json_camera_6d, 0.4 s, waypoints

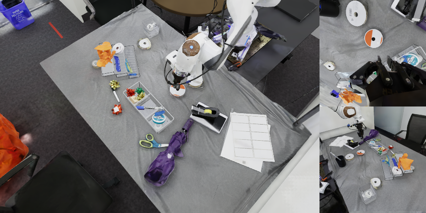R 84 -129 1123, -11 29 95, -8 95 -29, 25. Camera 1129, 0 -45 -89
{"arm": {"position": [0.084, -0.129, 1.123], "rotation": [0.991, 0.107, 0.082, -0.079, 0.952, -0.295], "gripper": 0.025}}

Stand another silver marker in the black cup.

{"arm": {"position": [0.012, -0.028, 1.119], "rotation": [0.963, 0.140, 0.230, -0.086, 0.970, -0.229], "gripper": 0.025}}
